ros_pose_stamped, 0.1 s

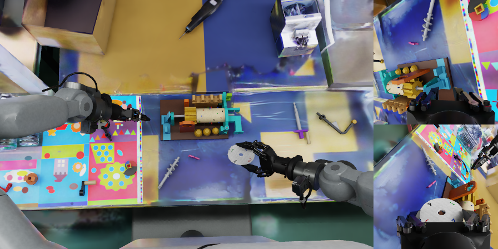R 311 -153 110, 35 73 -58, 67 25 70, 84. L 439 155 104, 5 -57 -82, 20 81 -55, 31. Camera 136 23 1135, 26 -1 -96, -3 -100 0
right_pose: {position: {x: 0.3108, y: -0.1528, z: 0.1104}, orientation: {x: -0.412, y: -0.789, z: -0.455, w: 0.017}}
right_gripper: {position: 0.0836}
left_pose: {position: {x: 0.4395, y: 0.1551, z: 0.1036}, orientation: {x: 0.090, y: 0.949, z: -0.297, w: 0.055}}
left_gripper: {position: 0.0309}

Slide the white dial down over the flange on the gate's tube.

right_pose: {position: {x: 0.3251, y: -0.1516, z: 0.1157}, orientation: {x: -0.354, y: -0.813, z: -0.461, w: -0.030}}
right_gripper: {position: 0.0432}
left_pose: {position: {x: 0.4410, y: 0.1605, z: 0.1063}, orientation: {x: 0.011, y: 0.953, z: -0.301, w: 0.035}}
left_gripper: {position: 0.0311}
